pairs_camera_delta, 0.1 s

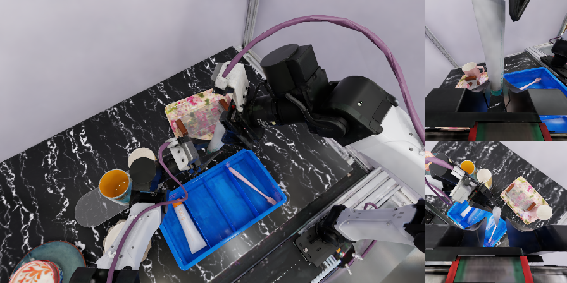R 36 -28 509, -74 7 67, 31 -85 43, 47. L 8 13 619, 89 -44 9, 45 87 -22, 28. Camera 757, 0 -42 -91

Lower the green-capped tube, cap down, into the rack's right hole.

R: position x=-7 y=+4 z=+16 rotation rx=+0.2 ry=+0.8 rz=+1.3 grip=+1 | L: rotation rx=-0.1 ry=+0.0 rz=+0.0 grip=-28
